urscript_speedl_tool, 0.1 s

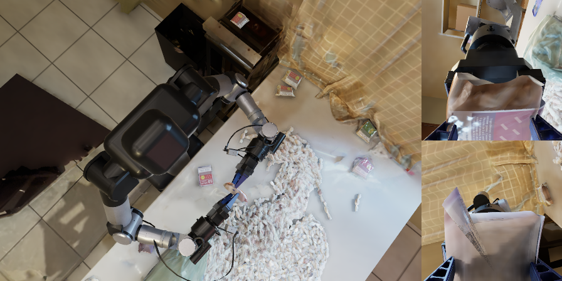R 106 1157 9, 74 2 68, -15 98 14, 61. L 92 1150 35, -61 2 -80, -15 98 14, 59. Camera 1411, 0 98 20, 100 0 0

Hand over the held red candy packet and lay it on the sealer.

speedl(in_tool([0.000, -0.012, 0.004, 0.00, 0.00, 0.00]), a=5) # right
rq_move(203) # right
speedl(in_tool([0.000, 0.011, -0.010, 0.00, 0.00, 0.00]), a=5) # left
rq_move(212) # left
